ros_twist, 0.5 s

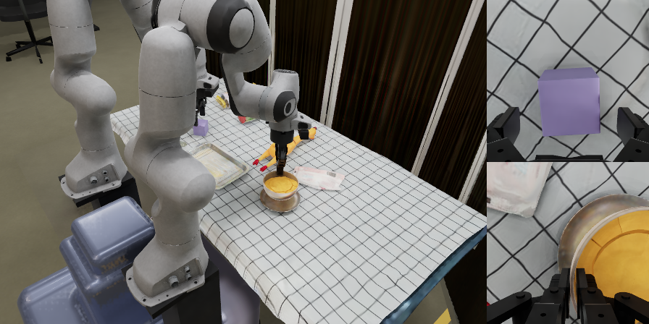R 431 -187 84, -10 -13 -99, -64 -75 16, 5. L 421 276 67, 0 0 -100, -82 -57 0, 77. Camera -280 -839 862, 51 60 -62, 77 -64 0

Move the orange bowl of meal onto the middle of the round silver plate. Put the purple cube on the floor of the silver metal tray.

right_twist: {linear: {x: 0.000, y: -0.003, z: -0.021}, angular: {x: 0.00, y: 0.00, z: 0.00}}
right_gripper: {position: 0.000}
left_twist: {linear: {x: 0.000, y: -0.004, z: -0.040}, angular: {x: 0.00, y: 0.00, z: 0.07}}
left_gripper: {position: 0.076}
